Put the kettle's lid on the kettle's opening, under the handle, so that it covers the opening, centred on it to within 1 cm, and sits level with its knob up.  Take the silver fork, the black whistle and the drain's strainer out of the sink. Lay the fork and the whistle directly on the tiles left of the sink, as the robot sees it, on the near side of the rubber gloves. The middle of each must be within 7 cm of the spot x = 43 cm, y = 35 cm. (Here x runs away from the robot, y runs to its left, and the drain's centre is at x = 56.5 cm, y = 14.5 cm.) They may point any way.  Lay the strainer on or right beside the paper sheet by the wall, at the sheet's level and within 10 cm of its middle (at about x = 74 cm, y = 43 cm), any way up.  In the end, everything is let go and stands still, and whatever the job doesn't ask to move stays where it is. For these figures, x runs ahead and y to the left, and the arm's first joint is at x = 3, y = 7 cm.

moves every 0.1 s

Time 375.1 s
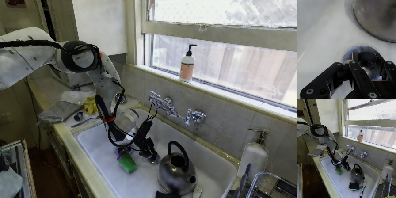C527 R515677409568570476467500406032e432530388

R499498499
R499498499
R499498499
R499498499
R500498500
R500498500
R500498501
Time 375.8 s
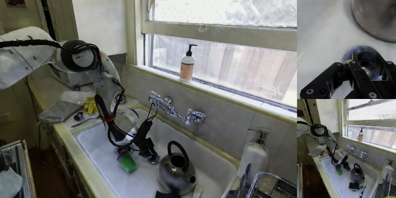C527 R515676409567570476466500406032e432529388

hold
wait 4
R499493499
R498486499
R494468494
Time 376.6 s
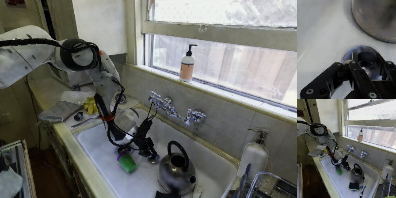C527 R515675409567570476466500406032e432527388

R491452489500498500490
R491437472499490500490
R492428456499481500490
R495430442500477501490
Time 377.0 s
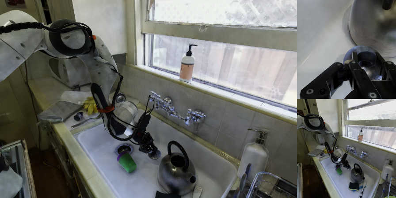C527 R515659403571568483479497402032e430513384

R495435433501477503490
R499447437501478504490
R503458445501478504490
R511466450501477504490
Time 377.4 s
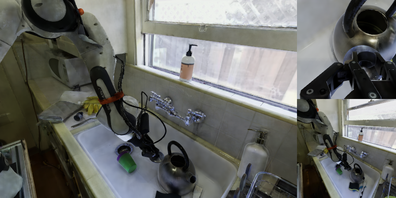C527 R517644384572569500505495400032e430497371

R518472453502475504490
R517480464502479503490e549480357
R518483471502483502490e548493338
R520482478501486500490e537498360
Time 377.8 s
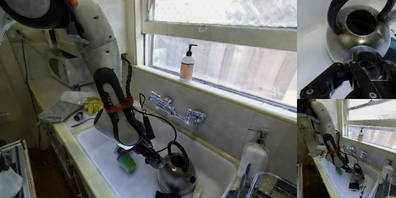C527 R517643376567573511519497402032e438492354

R523479483501489497490e525500386
R524478487501492495490e514501414
R520482491502495496490e507502443
R512492496501498497490
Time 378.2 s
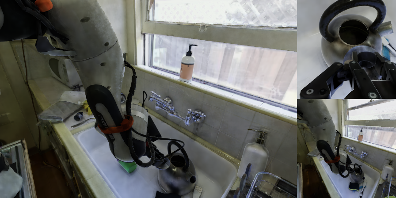C527 R522637371567572516528496404032e443490327

R505501503
R502505508
R502506507
R504506502
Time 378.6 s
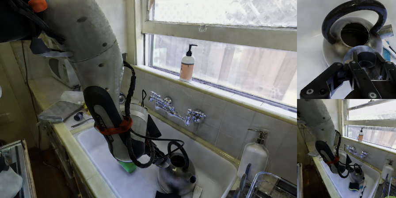C527 R522636372568572517529496404032e443490325

R504507500
R504507500
R504505500
R504503500
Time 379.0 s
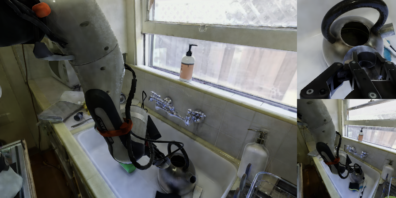C527 R522637372568571517529496404032e444491324

R503501499
R502500499
hold
hold
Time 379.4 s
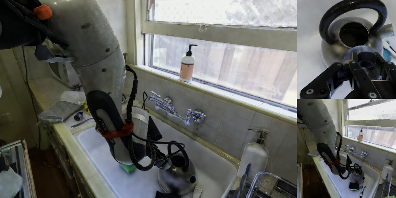C527 R523638372568571517528496404032e444492324

hold
R498499501
R498499501
hold
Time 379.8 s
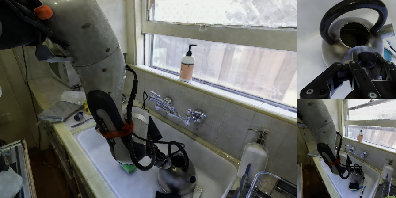C527 R523638372568571517528497404032e444492324

hold
hold
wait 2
R504500501500497500490
R508501503500495500490
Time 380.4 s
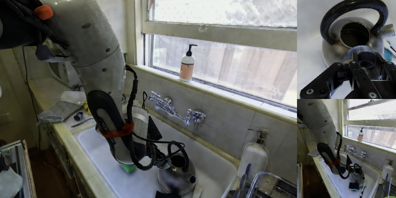C527 R523637372568571518529497404032e445493323

R517504507500490501490
R526508508500486501490e519551420
R532512508500485501490e521561420
R536515508501486501490
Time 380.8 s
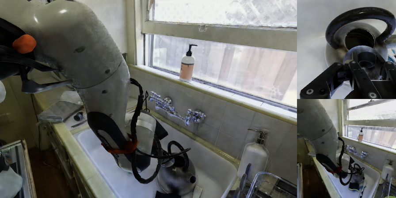C527 R527637374565572525541495409032e447499310

R534514510502490501490
R531511516502494500490e515548470
R527505521502496499490e512540479
R525501520502498500490
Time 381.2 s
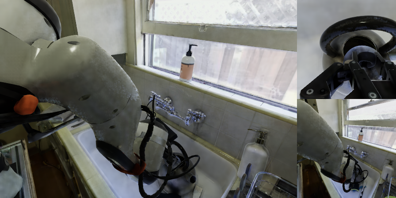C527 R535641377563572530546496412032e452510302

R523501513
R522500509e505527485
R517499506e503522486
R511499505
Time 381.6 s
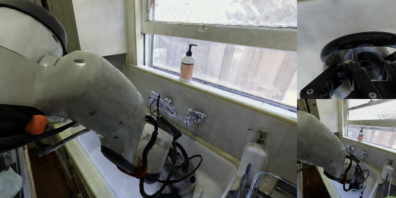C527 R539641380563572530547496412032e453515301

R507500501
R506499498
R506498497
R506497498
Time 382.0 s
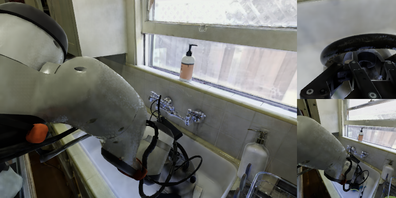C527 R540641381563572530547497412032e453517300

R504497498
R502499499
hold
hold
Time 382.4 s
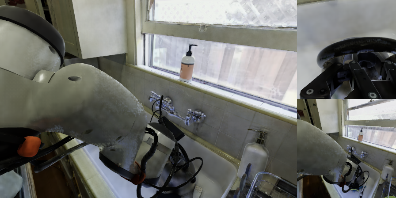C527 R541641380563572531546497411032e453518298

R499501502
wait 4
R501501500
R501503500
R501506500e500511492
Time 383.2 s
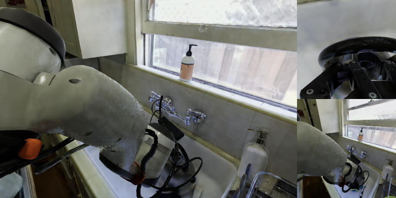C527 R541641380562572531547498412032e453519298

R501509500e500516489
R501510500
R501512498
R502509497
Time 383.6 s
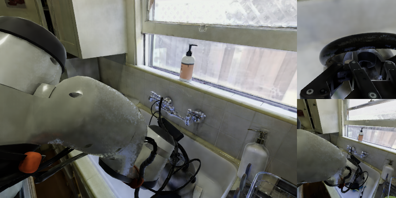C527 R540643381561572532548498412032e453522296

R503506497e499513490
R503504497e499510491
R503504497
R502504497
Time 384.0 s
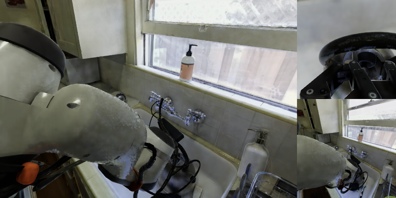C527 R540643381561572533548498413032e453524295

R502504497
R501503497
R500503497
R498501498
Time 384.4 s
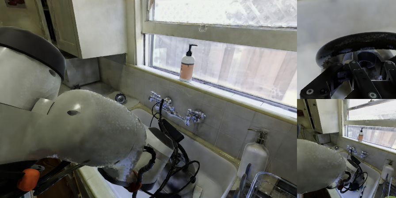C527 R541644381563572531547497412032e453525294

R498500499
R498499499
R498499499
R498499499
R498499499
R498499499
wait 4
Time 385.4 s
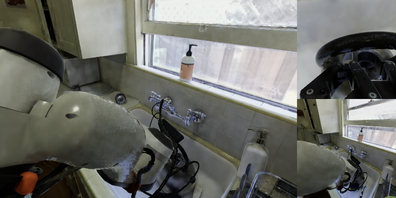C527 R541644381563572531547497412032e453526293

R499499500500499500514
R499499500500499500514
R499499500500499500514
R500499499500500500508
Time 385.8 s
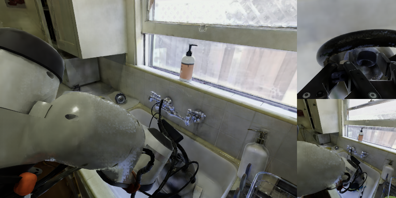C527 R540645381562572531547497412046e453526293

R502498500
R502498500
R502498500
R502498501
R502499501
hold
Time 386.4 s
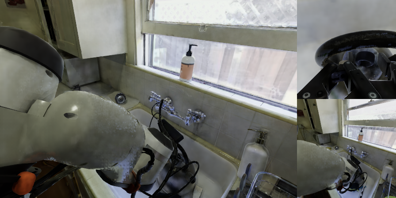C527 R541644380563572531547497412046e453525293

hold
R495498499
R490496497
R481491492
R474486487e483489473
R467477481500506499516e476479467
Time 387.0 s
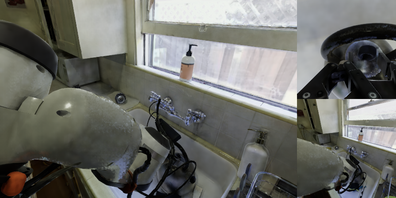C527 R536643379562572531547498412047e451522291

R463470476500512498516
R458465474499517498532
R454460474499521499524
R461464478499519499523
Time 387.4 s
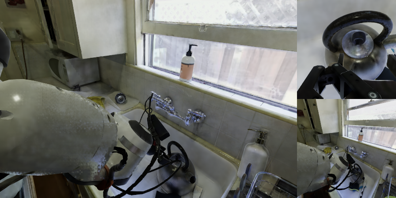C527 R527636374565572524536498407074e444516282

R469469482499516499514
R483478486499510498506
R493485490499507498500
R500489494500505498500
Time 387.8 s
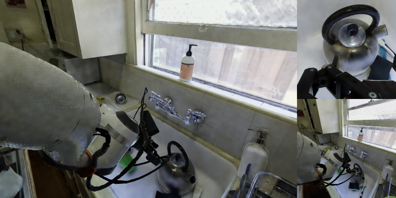C527 R519630370567573515525497403088e439507282

R504491496501504498500
R505491498501503498500
R505492499501503498500
R504493499
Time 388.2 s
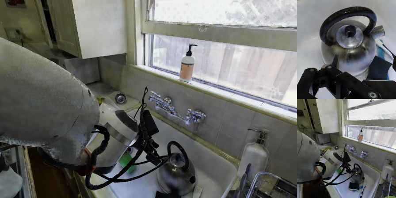C527 R519629369568572514524496403088e439506282

R502495500
R501497500
hold
hold
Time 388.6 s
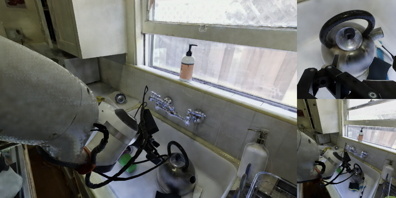C527 R520628369569571513522497403088e438506282

hold
hold
hold
hold
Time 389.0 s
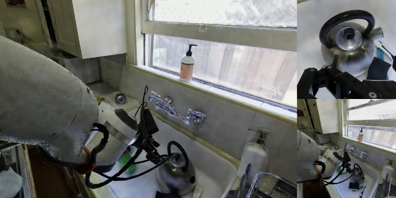C527 R520628369569571513522497403088e438506282

hold
hold
hold
hold
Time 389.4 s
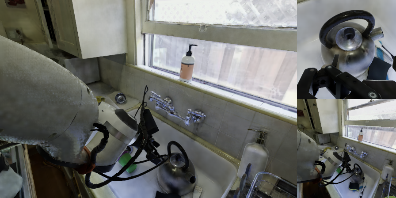C527 R520628369569571513522497403088e438506282

hold
hold
hold
hold
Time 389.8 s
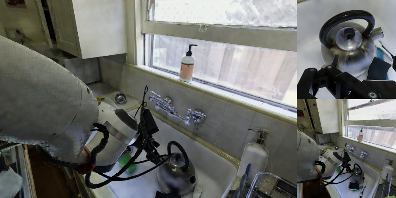C527 R520628369569571513522497403088e438506282

done
